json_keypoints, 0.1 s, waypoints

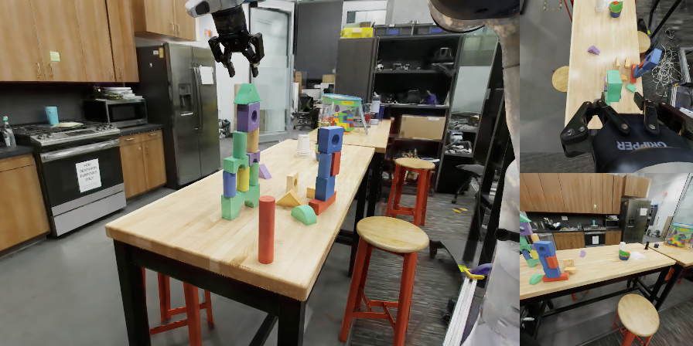R 644 -27 416, 10 -48 -87, -97 -23 1, 67. Camera 88 582 399, 60 -74 -30, -77 -63 1
{"arm": {"points": [631.5, 30.0, 520.9, 686.0, -17.5, 415.8, 601.7, -37.2, 416.6]}}

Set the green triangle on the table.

{"arm": {"points": [638.6, 26.9, 527.4, 695.5, -20.2, 423.4, 612.1, -42.0, 423.4]}}
